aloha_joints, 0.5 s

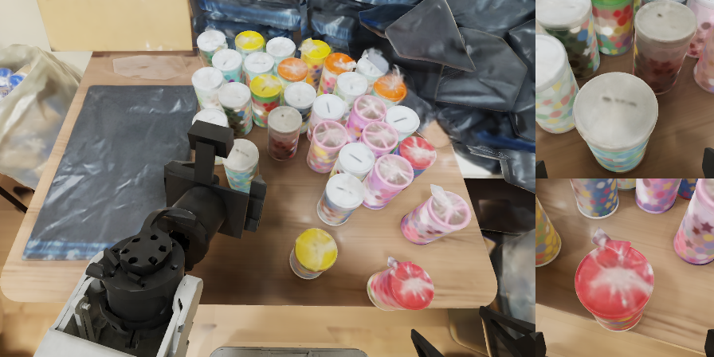R joints 52 -17 10 142 -5 -39 -4, 263 -148 130, 72 21 -66, 28 -96 0, 89. L joints -21 11 -11 -124 5 47 1, 461 131 128, 78 -22 -58, -27 -96 0, 85. Camera 273 74 502, 44 0 -90, 2 -100 1
[-0.375, 0.186, -0.185, -2.167, 0.080, 0.812, 0.023, 0.95, 0.913, -0.295, 0.167, 2.471, -0.081, -0.684, -0.064, 0.99]

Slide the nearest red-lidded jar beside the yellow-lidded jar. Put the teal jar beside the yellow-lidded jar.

[-0.312, 0.183, -0.194, -2.045, 0.085, 0.745, 0.039, 0.94, 0.805, -0.275, 0.215, 2.354, -0.075, -0.663, -0.077, 0.99]
